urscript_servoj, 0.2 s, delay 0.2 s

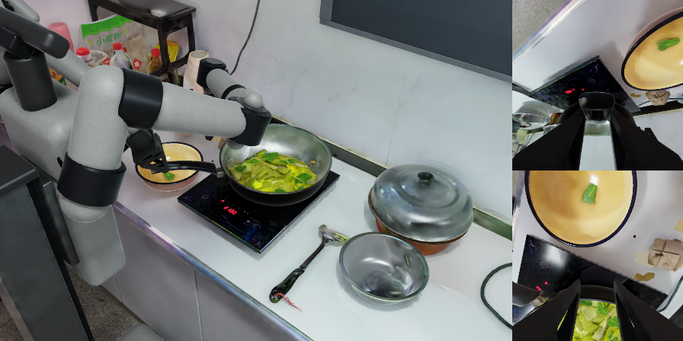R joints -61 17 -67 -91 -11 37 -78, 445 62 184, -10 13 -99, 91 42 -4, 40. L joints -78 63 -106 -140 -89 -20 -41, 257 48 189, 40 -25 -88, 54 84 0, 28. Camera -310 -725 949, 59 49 -64, 64 -77 1
servoj([-1.0602, 0.2984, -1.1651, -1.5967, -0.1970, 0.6513, -1.3559]) # right
rq_move(141) # right
servoj([-1.3671, 1.0985, -1.8452, -2.4375, -1.5462, -0.3413, -0.7121]) # left
rq_move(176) # left

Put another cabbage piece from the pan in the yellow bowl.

servoj([-1.0699, 0.4128, -1.1618, -1.4428, -0.3492, 0.1920, -1.3608]) # right
rq_move(138) # right
rq_move(255) # left
